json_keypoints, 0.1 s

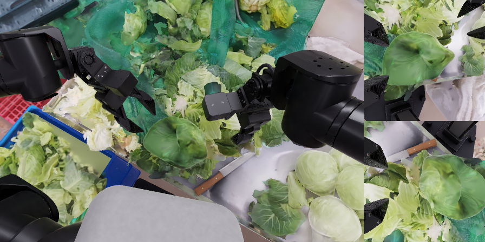R 400 -40 181, -9 13 -99, 77 64 2, 55. L 317 184 176, -6 -58 -81, -99 11 -1, 53. Camera 162 -2 813, 30 14 -94, 43 -90 0
{"right": {"points": [409.9, -55.3, 299.1, 370.7, -63.7, 180.0, 428.7, -15.8, 181.2]}, "left": {"points": [324.0, 253.1, 273.8, 280.7, 187.9, 175.8, 353.4, 179.8, 176.3]}}

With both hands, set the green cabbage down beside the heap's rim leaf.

{"right": {"points": [382.4, -54.2, 290.6, 337.9, -48.4, 173.3, 402.9, -13.0, 173.8]}, "left": {"points": [324.2, 253.1, 273.8, 280.2, 187.9, 175.8, 354.0, 179.8, 176.3]}}
